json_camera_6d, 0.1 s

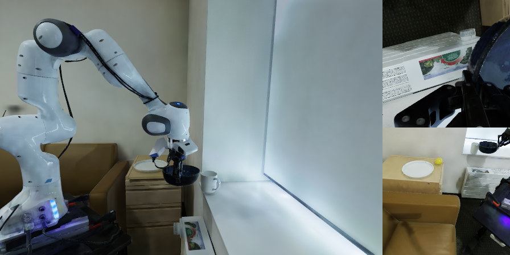R -59 231 838, -3 92 39, 9 -38 92, 8. Camera 709, 1 -99 -13
{"arm": {"position": [-0.059, 0.231, 0.838], "rotation": [-0.995, -0.064, 0.071, 0.090, -0.385, 0.919], "gripper": 0.008}}

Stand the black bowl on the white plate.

{"arm": {"position": [-0.072, 0.207, 0.879], "rotation": [-0.995, -0.021, 0.093, 0.094, -0.388, 0.917], "gripper": 0.000}}
